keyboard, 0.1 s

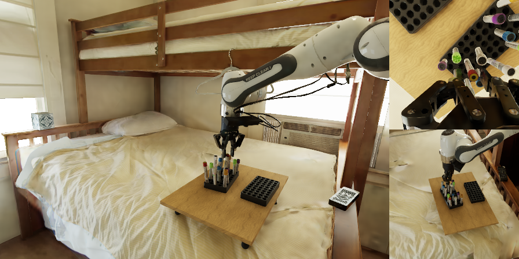R 154 298 862, 1 100 0, -96 1 -29, 35. Camera 617, 1 22 98, 100 -3 0

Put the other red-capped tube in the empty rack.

> r10 s1 x1
